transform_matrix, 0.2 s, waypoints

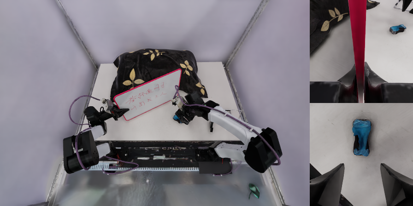R 215 -142 85, 28 40 -87, 82 -57 0, 58. L 247 213 145, 47 -88 0, -88 -47 5, 3. Camera -111 13 855, 49 3 -87, 1 -100 -3
right matrix: 0.501 0.821 0.275 0.215 0.718 -0.571 0.398 -0.142 0.484 -0.002 -0.875 0.085; gripper: 0.058
left matrix: 0.042 -0.882 0.469 0.247 0.022 -0.469 -0.883 0.213 0.999 0.047 0.000 0.145; gripper: 0.003

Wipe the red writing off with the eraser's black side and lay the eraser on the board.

right matrix: 0.507 0.814 0.284 0.219 0.708 -0.581 0.402 -0.132 0.492 -0.002 -0.871 0.055; gripper: 0.055
left matrix: 0.040 -0.882 0.470 0.247 0.022 -0.470 -0.882 0.213 0.999 0.046 0.000 0.145; gripper: 0.000
